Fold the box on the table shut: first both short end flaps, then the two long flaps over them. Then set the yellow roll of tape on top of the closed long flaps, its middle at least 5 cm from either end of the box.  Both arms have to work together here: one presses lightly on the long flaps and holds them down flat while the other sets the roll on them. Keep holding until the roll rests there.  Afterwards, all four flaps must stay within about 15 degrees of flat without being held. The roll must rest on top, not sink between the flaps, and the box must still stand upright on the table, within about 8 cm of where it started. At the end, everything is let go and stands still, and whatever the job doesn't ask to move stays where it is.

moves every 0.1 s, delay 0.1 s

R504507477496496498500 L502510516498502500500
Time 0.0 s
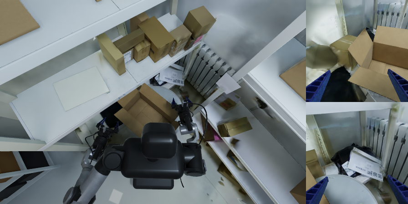C571 R556777357488525596599503511103e576769225 L420779312526526593596504472104e401719194

R509515454493492497500 L503520532497504500500
R514518444492491495500 L505523540497505500500
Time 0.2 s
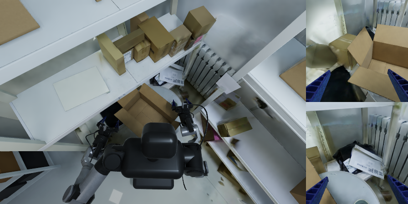C571 R557780348483530594599502517103e582763218 L420783318529528591595503469104e397723199

R513519444491490495500 L504524540497504500500
R512518444491490495500 L505524540497504500500
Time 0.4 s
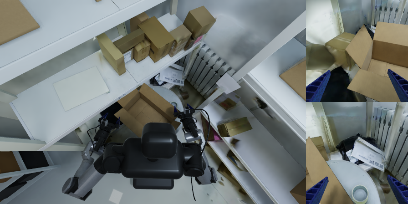C571 R559783339479535591597501522103e588756211 L421787324531530590594503467104e392727205

R513518444491491495500 L505524540496505500500
R512519443490491495500 L504524540496505500500
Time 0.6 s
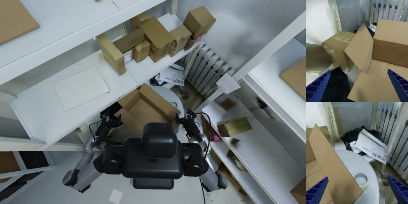C571 R561786328474541587596499529103e596743204 L422792332534532588593502464104e388732215

R512520443490490495500 L504524540496504501500
R512519444491490496500 L507523536497503501500
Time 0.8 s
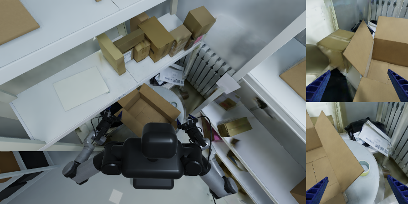C571 R562790316469547582593498536103e602729200 L423796341537535586592501461104e385735225

R513521443491490495500 L510521534498503500500
R504527449490491495500 L514520530
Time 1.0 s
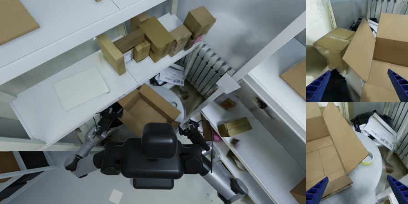C571 R565794302463554575589498545103e608713201 L426802349539537584591500458104e384739235

R494531457490492496500 L517517528
R479534470492492497500 L521515524
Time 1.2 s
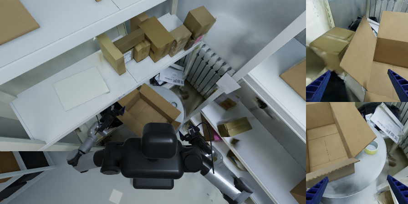C571 R564799295461559571587498549103e609709202 L428805354539537584591500458104e385742240

R469538479493493497500 L521514522
R464525497496495498500 L526507510498500501500
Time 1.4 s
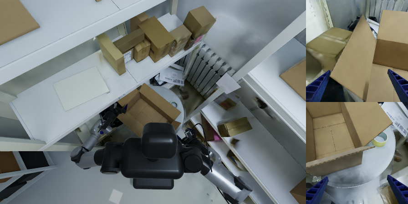C571 R559806290459564565584499554103e609712202 L433807359539537584591500458104e387746244

R464512510497497499500 L530500500496500502500
R463497522499498499500 L537493489494500502500
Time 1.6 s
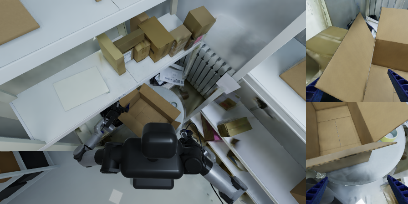C571 R551812290458568560582499557103e605724201 L439809360538541583591500459104e389750246

R464489527 L538491482492500503500
R463489531500499499500 L539494478489500504500
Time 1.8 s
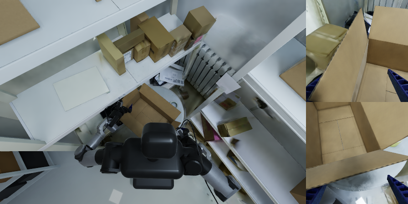C571 R545811294459569559582499558103e603731202 L444808357536545582591500459104e390750246

R463493530500498498500 L538499477487500505500
R463501530500498498500 L538506479487500504500
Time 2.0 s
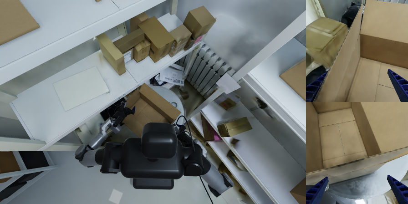C571 R539810300460570558581498558103e599742205 L451808352533554577592501460104e391752247

R465510528499498499500 L537514480488500504500
R471521523498499498500 L531523483488500505500
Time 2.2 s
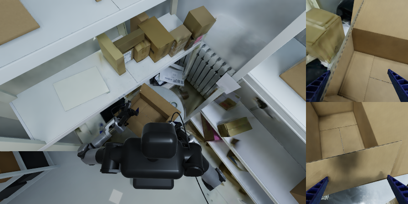C571 R531811306460571558580497560103e594752211 L458810348531562572592500460104e394755250

R475528520499499498500 L527528487487500505500
R481531514499499498500 L518530492490500504500
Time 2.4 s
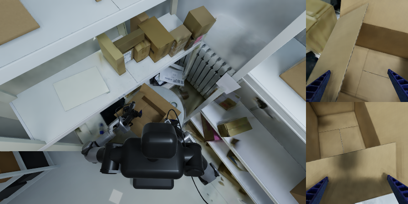C571 R526815311461572557580496560103e588760217 L464815344528570566592500461104e398759253

R487531510498499498500 L513529495493500502500
R492523505 L506523497495499502500
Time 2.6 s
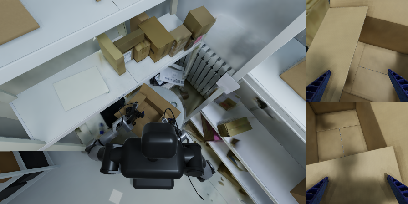C571 R523822313461573556579496561103e585764221 L468821343527574562592500461104e402761256

R496516503499499499500 L504515499
R510492496500506505500 L486489495505502498500
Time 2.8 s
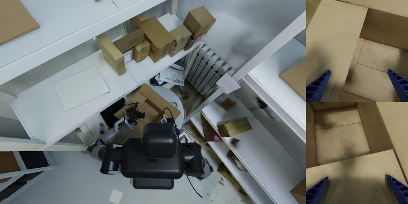C571 R521826314461574555579496561103e583765222 L469826343525576560592500462104e403762256

R521471491501514512500 L470467490511503495500
R522470490502513511500 L469468491510502497500
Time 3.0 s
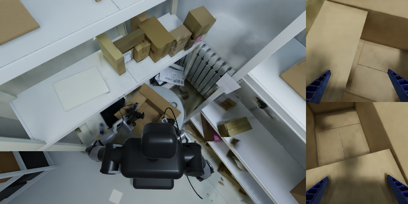C571 R524823313461572558583500556103e584763219 L465821342528572563591500460104e400760253

R516479493501509508500 L481478493507502497500
R508490496500504504500 L491488497504501498500
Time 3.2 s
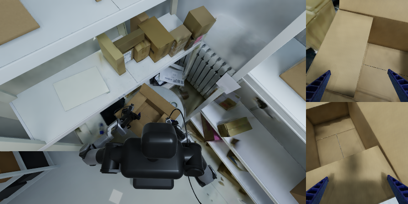C571 R528816311460567562588507548103e586759212 L459814340532566568591500457104e393754247

R503497499 L496497498
hold
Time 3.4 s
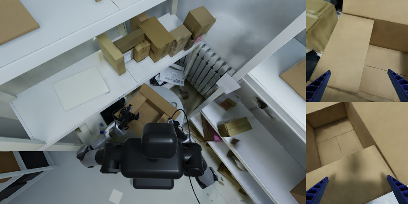C571 R529816311461567563588508547103e586758211 L458814339532566568591500458104e392753245

hold
hold
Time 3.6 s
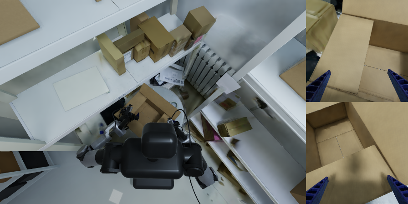C571 R529816311460567563588508547103e587757210 L458813339532565569591500458104e390751244

R513493496499505505500 L482494483502505498500
R525487493498509510500 L464488467505511497500
R533487492498511510500 L452488458505512498500
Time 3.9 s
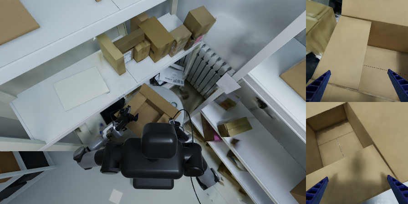C571 R533813309459565564590515541103e590753207 L451811334539562568587499451104e385741240

R532487493498511510500 L455487458505512497500
R530491501498507507500 L455492458505511498500
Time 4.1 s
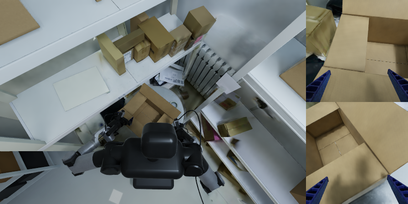C571 R539810308459562567591523534103e594747205 L442807325548557567582499443104e379727234

R528495510499504504500 L456495459504510498500
R528499519 L463508465502506499500
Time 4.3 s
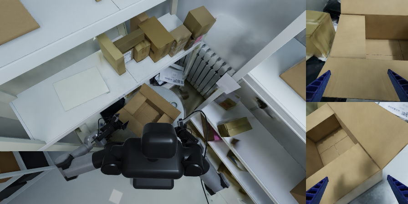C571 R545808309459561567591527531103e598743206 L434805317554553565577499436104e377718231

R527502524 L469521471500503501500
R523506526 L484531484
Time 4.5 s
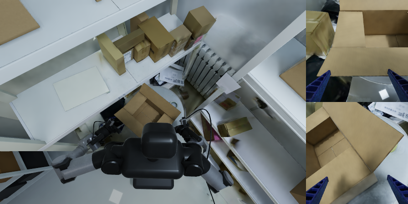C571 R550809313459561568591528531103e603741210 L428808312556553564575500434104e377716230

R520510524 L494537496
R512517521 L510528514
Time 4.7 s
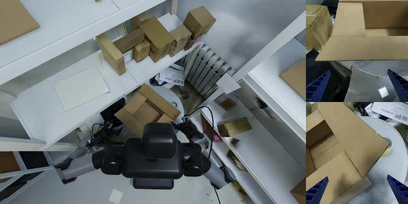C571 R553810317459561568591527530103e605741214 L426814310556554564575500434104e378719230

R506522520 L519519524
R495518518 L525497530500499500500
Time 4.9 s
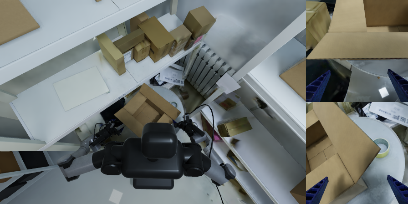C571 R555814322459561568591527531103e606744219 L430820315555554564575500434104e379726233

R488511518 L526481529499497501500
R482505516 L530468527497494502500
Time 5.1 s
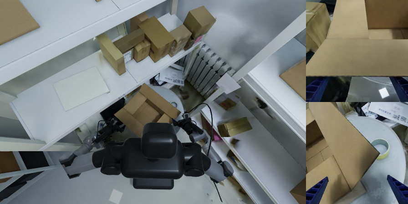C571 R554816325460561568591527531103e605747221 L433819319554555564577500436104e379728235

R482502515 L531464526494491503500
R484499510 L536472528493490503500
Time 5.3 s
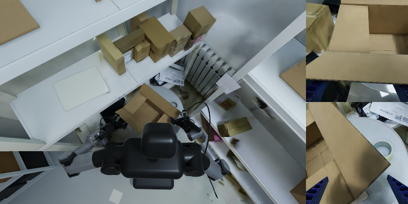C571 R550817328460561568591527530103e603751223 L438813324548559565581499441104e378727237

R487497506 L539482532494490504500
R488492500 L538498530494490503500
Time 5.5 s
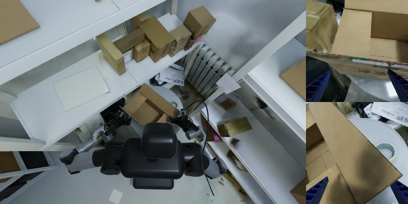C571 R548817330460562568592527530103e600754225 L445809330540564565586499448104e379731241

R488488497 L536507529494491503500
R484483488498502499500 L526513521494493502500
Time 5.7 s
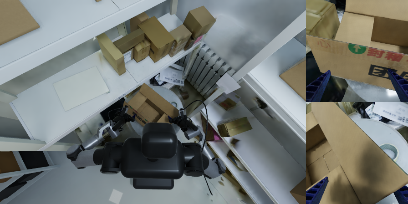C571 R545815330460562568591527530103e599755224 L452809336533568565589499455104e384741247

R479478480497503498500 L518512514496495502500
R468480472497504498500 L510513508497496502500
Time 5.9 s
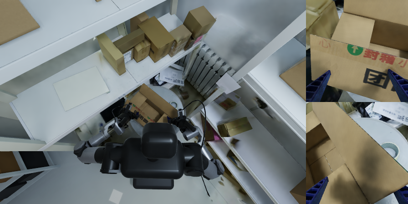C571 R542812327462564567593525528103e595757222 L457811340529571564591499459104e389749253

R462488467495505497500 L509511506498497501500
R456504468494505499500 L505512504498496501500
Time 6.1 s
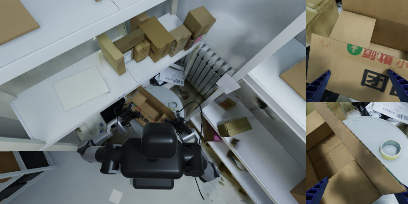C571 R537809321467567567594523524103e588760218 L459814342527572564592499462104e393753255

R456515474495505499500 L505513503498496501500
R464527479494504498500 L506510505497494502500
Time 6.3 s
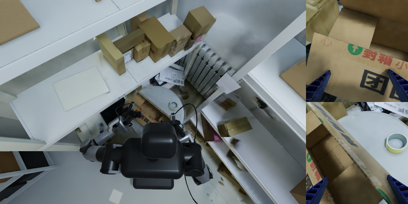C571 R528810316471569566596522520103e578763214 L460816342524573564594500465104e395756256

R471531485495504498500 L507507506496492502500
R483526492496503499500 L508502506497493501500
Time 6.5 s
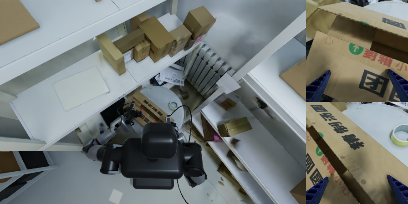C571 R522815313474572565596521516103e569765211 L461818343520575563595500470104e399759257

R489518494497501500500e502503507 L505501505498495501500
R505503501499501498500e514503512 L513504514498493502500
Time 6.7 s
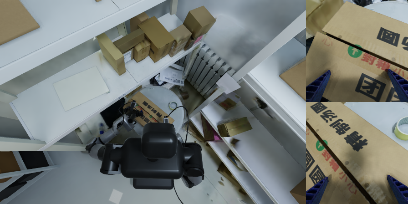C571 R518820311475573563597521513103e566766211 L462818345516576563597500474104e403761260

R514491504500500496500 L521508523497491502500
R529485509500502494500 L520509519497494501500
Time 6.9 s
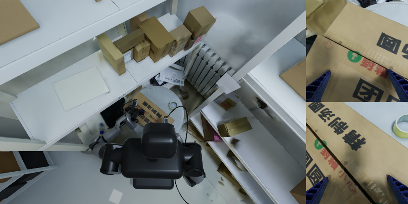C571 R521819311478575562597519512103e569766213 L467820349510578562598501482104e410765265

R540486512500502492500 L509510511499497501500
R535490512501502493500e521499512 L503509504
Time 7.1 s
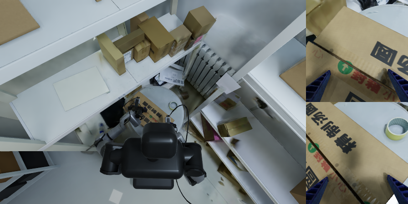C571 R527817313481576562598515511103e571766215 L469821351509578561599502484104e414766267

R525492509501501495500e517499510 L503506502
R512496504 L501502501
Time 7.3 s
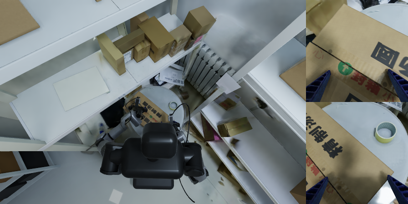C571 R533816314486577563599511510103e575766217 L469823352508579561599502485104e416767268

R504498503 L501501501
hold
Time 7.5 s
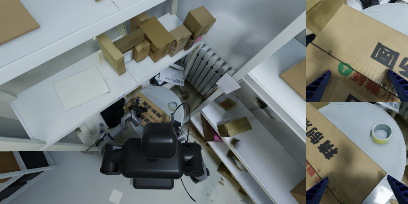C571 R535815315487577563599509510103e576766217 L469823352508579561599502485104e416767268

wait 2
L501501500
hold
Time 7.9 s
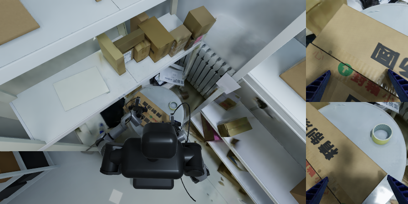C571 R535815315487577563599509510103e576766218 L469823352508579561599502485104e416767268

L501503500
L500504500
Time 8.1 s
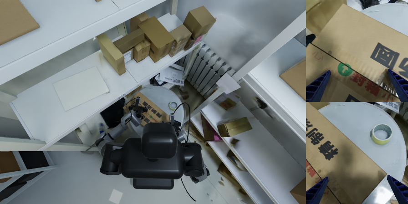C571 R535815315487577563599509510103e576766218 L470824352508579561599502485104e416767268

L500505499
L500504499
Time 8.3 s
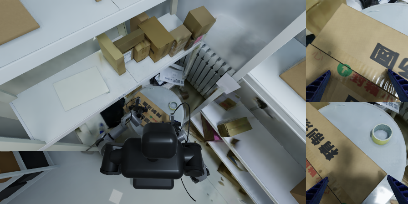C571 R535815315487577563599509510103e576766218 L470824353508578562599502484104e416767268

L500504499
L499503499
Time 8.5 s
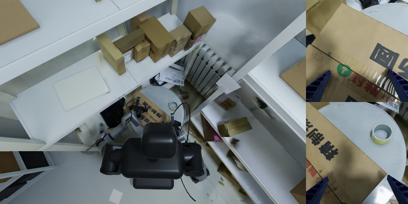C571 R535815315487577563599509510103e576766218 L470824353508578562599502484104e416767268

L498504498
L498504498
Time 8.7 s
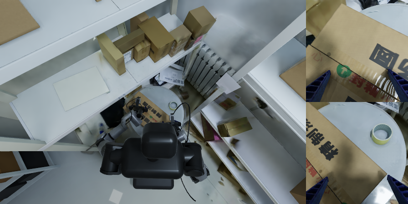C571 R535815315487577563599509510103e576766218 L470824353509578562599502484104e416767268

L498504498
L498504498
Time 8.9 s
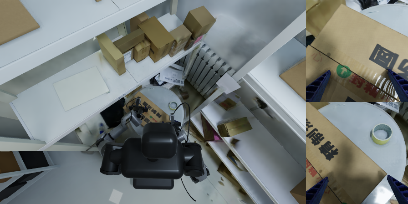C571 R535815315487577563599509510103e576766218 L470824353509578562599502484104e416767268

L498504498
R511504521499500498500 L498504498
R522508543498499497500 L498504497
R530508556498499496500 L498504497
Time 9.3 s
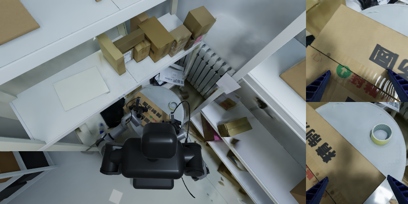C571 R539817323487578561599508511103e578768226 L470824353509578562599502484104e416767268

R531509556498499496500 L498503498
R528512554498499496500 L498504498
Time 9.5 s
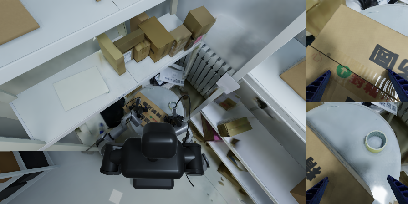C571 R545819334488580559599506512103e581769237 L470824353509578562599502484104e416767268

R526517551498500496500 L498504497
R520530542498500497500 L498504497
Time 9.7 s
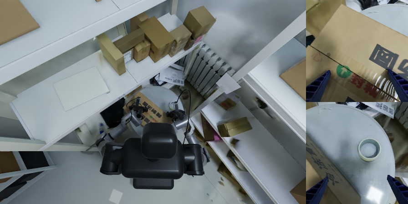C571 R550822344490581558599503513103e582769247 L470824353509578562599502484104e416767268

R515542533498500498500 L498504498
R512551526498500498500 L498504497
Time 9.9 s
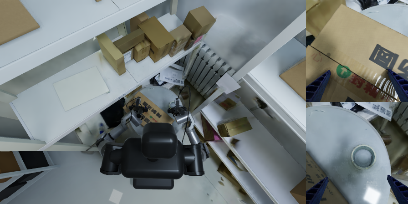C571 R553828350491581557599502513103e582769252 L470824353509578562599502484104e416767268

R508553525498499498500 L498504497
R505549519 L498504497
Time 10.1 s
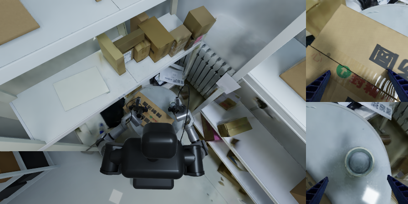C571 R556841357492582556599501514103e579769258 L470824353509578562599502484104e416767268

R502543516 L498503497
R500531510 L498503497
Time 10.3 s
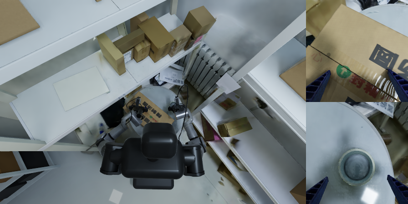C571 R557850361492582556599500514103e576769263 L470824353509578562599502484104e416767268

R499520506 L498504497
R499509503 L498504497
